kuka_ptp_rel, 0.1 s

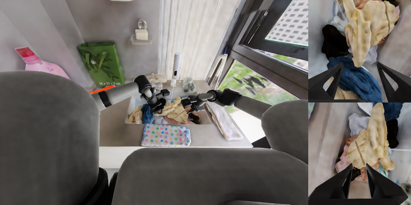R joints -10 71 -20 -137 -12 16 -67, 446 -151 14, 12 37 -92, 93 30 23, 35. L joints -41 40 -52 -118 31 69 -23, 470 39 8, 16 -34 -93, -91 -42 0, 89. Torso joints 584. Base. Camera 64 61 471, 70 0 -71, 0 -100 0

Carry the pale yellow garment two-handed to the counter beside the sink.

R: PTP_REL {A1 -0.02, A2 -0.11, A3 -0.21, A4 0.00, A5 -0.15, A6 0.00, A7 -0.27}
R: GRIP(35.9)
L: PTP_REL {A1 0.03, A2 0.00, A3 -0.01, A4 0.00, A5 0.00, A6 -0.02, A7 0.06}
